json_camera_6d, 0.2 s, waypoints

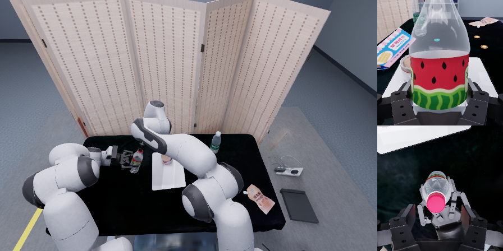R -271 118 1054, -37 68 63, -13 64 -76, 56. L -334 230 1162, 92 16 37, 15 72 -68, 57. Camera 1156, 4 -69 -72
{"right": {"position": [-0.271, 0.118, 1.054], "rotation": [0.918, 0.366, 0.150, -0.129, 0.636, -0.760], "gripper": 0.056}, "left": {"position": [-0.334, 0.230, 1.162], "rotation": [0.371, -0.677, -0.636, 0.148, 0.719, -0.679], "gripper": 0.057}}

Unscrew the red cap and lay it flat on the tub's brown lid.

{"right": {"position": [-0.275, 0.122, 1.061], "rotation": [0.919, 0.363, 0.153, -0.125, 0.638, -0.759], "gripper": 0.056}, "left": {"position": [-0.334, 0.229, 1.162], "rotation": [0.371, -0.678, -0.635, 0.148, 0.718, -0.680], "gripper": 0.040}}
